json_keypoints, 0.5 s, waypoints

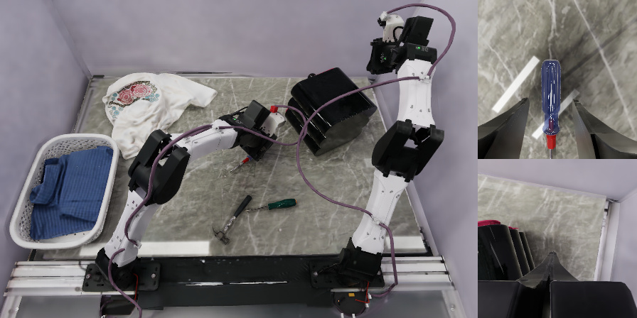R 598 -436 213, 79 10 -60, 17 -98 6, 0. L 396 -76 26, 37 -44 -82, -76 -65 0, 50. Camera -124 9 860, 50 -3 -86, -2 -100 2
{"right": {"points": [502.4, -448.8, 284.5, 596.1, -426.5, 212.1, 599.5, -446.1, 213.3]}, "left": {"points": [352.5, -23.9, 124.2, 369.5, -99.0, 25.7, 423.1, -53.7, 25.4]}}

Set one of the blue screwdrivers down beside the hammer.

{"right": {"points": [501.6, -449.1, 286.6, 595.8, -427.4, 214.7, 599.1, -447.1, 215.9]}, "left": {"points": [351.5, -23.9, 115.8, 372.2, -95.9, 17.3, 418.5, -57.0, 17.1]}}
